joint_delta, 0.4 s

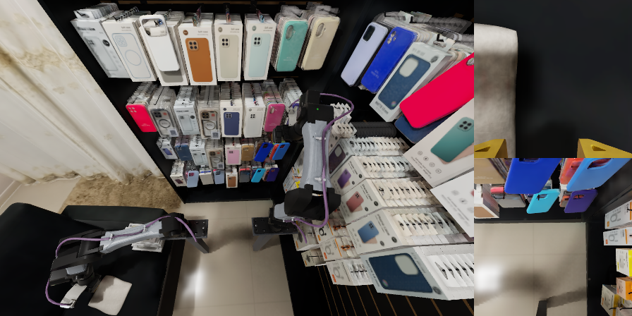R joints -13 77 97 -82 -5 -11, 277 -258 611, 48 -1 -88, 0 -100 1, 93. L joints 106 172 109 -2 -20 -61, -201 715 58, -43 29 -86, 21 95 21, 26. Camera -183 -5 1092, 60 -5 -80, -5 -100 2

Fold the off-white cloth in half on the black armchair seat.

L502558538492503501499
